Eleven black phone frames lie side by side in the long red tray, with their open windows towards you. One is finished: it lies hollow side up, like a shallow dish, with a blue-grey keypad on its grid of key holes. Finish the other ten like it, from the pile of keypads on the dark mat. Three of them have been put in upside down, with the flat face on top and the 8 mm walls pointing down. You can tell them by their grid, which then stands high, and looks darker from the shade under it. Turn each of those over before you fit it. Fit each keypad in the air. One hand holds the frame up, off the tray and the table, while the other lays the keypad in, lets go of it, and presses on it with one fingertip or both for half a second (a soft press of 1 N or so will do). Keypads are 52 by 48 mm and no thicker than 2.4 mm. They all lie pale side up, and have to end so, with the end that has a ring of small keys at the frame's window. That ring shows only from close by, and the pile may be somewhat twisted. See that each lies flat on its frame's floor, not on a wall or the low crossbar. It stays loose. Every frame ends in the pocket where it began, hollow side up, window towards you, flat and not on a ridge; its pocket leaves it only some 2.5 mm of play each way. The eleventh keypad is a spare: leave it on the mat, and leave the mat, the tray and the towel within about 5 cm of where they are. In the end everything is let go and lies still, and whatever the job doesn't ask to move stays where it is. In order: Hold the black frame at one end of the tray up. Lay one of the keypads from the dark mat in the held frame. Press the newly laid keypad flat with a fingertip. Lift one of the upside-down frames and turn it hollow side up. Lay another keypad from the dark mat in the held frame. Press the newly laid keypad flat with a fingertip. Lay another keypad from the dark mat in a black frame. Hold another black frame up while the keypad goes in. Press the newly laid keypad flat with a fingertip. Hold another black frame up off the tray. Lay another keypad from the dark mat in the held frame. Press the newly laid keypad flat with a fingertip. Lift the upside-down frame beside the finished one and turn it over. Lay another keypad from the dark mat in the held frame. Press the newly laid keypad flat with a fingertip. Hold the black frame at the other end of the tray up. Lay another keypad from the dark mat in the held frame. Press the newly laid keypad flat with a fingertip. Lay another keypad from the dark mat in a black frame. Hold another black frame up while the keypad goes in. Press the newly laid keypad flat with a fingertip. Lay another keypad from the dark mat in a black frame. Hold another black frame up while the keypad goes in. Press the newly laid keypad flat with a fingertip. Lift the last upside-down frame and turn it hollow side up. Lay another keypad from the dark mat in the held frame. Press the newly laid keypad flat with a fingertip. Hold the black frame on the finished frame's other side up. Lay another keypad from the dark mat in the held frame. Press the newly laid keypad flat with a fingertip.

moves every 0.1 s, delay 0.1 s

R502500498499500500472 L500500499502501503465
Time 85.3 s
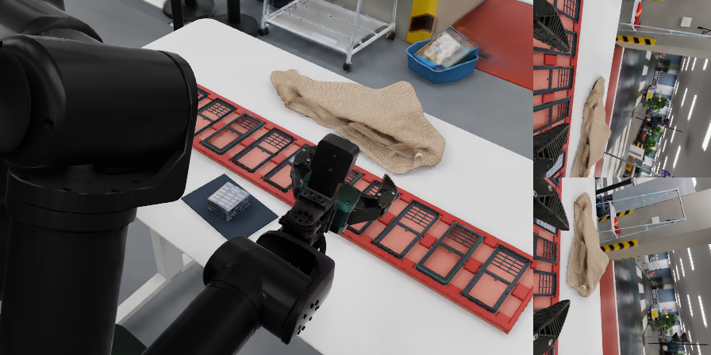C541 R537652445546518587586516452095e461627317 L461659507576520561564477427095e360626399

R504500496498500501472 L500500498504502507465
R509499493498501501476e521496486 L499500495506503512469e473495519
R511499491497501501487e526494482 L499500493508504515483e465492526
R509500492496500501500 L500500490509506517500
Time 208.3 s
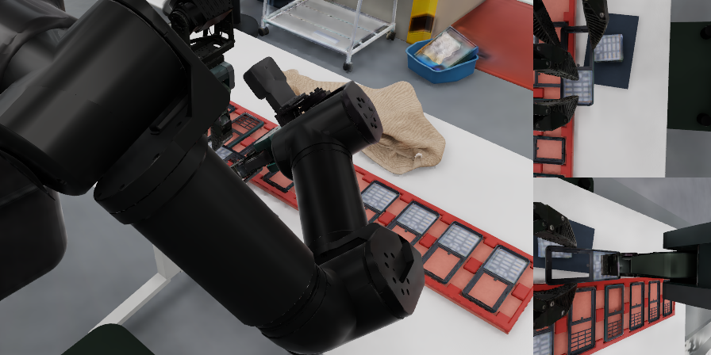C541 R485671460446571545564500577054e516616346 L474668467500600500422499563033e413547489

L503490501500500499534
L503493500500500499516
L503496500500500499506
L503497500
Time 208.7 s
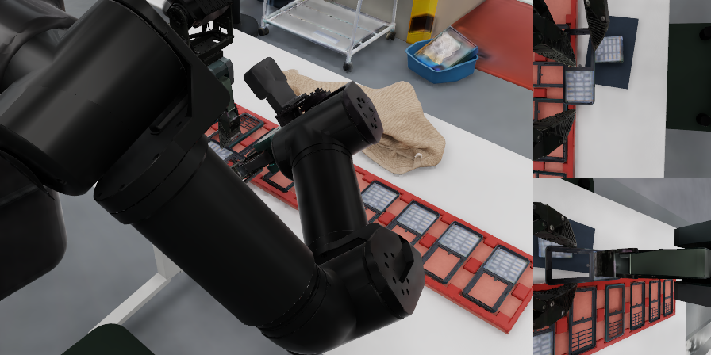C541 R485671460446571545564500577054e516616346 L474667467500600500422500563066e413546489

L503496500
L503496500
L502497501
L501499501
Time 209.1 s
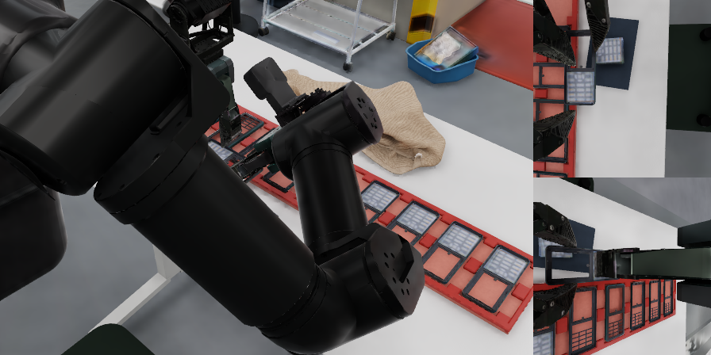C541 R485671460446571545564500577054e517615347 L475666467501600500422500563066e413545489

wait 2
Re511491499
Re522481500
R501500498e526475501
Re526472503
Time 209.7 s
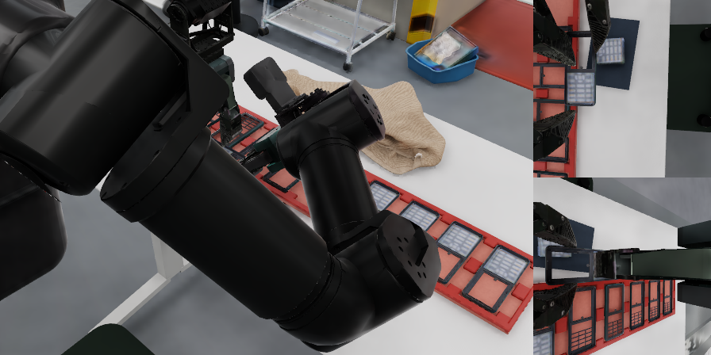C541 R485671460446571546564500577054e522611347 L475666468501600500422500563066e412545489

R501501498e528468505
R504502498e528464507
R505502497e528462508
R506502497499503500490e526460510
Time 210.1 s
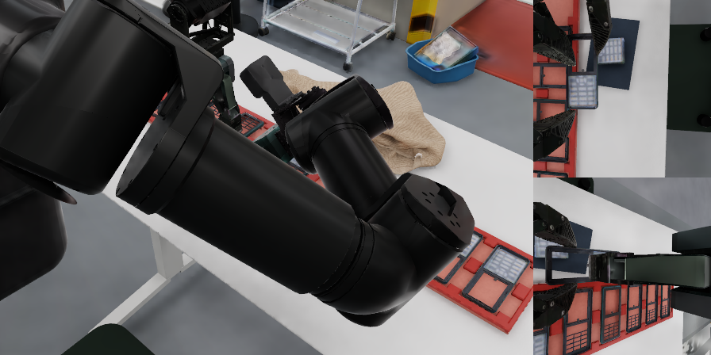C541 R483671460445570545563499578054e529602350 L475666468501600500422500563066e412545489

R507502498499503500490e524459511
R508503497499503500490
R509502498499503500490
R506501499499503500490
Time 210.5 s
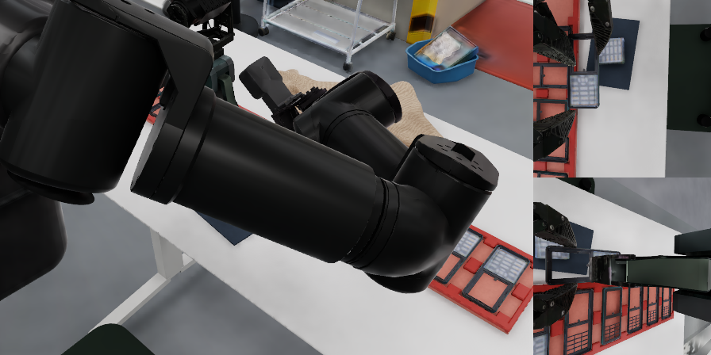C541 R484672460445571545563500577054e534594352 L475666468501600500422500563066e412545489

R504499501
R502501499
R500502498
R501502499
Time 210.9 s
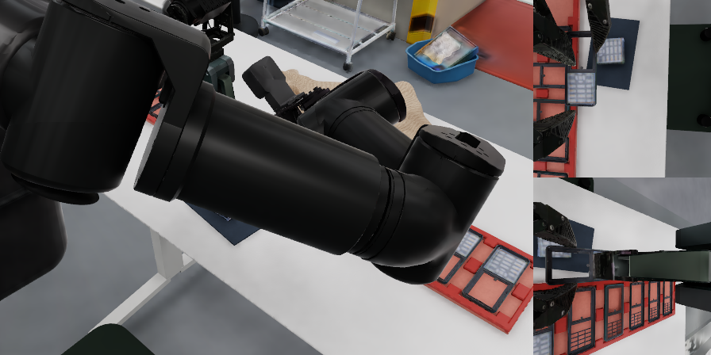C541 R485671460446571545564500576054e535592353 L475666468501600500422500563066e412545489

hold
hold
hold
hold
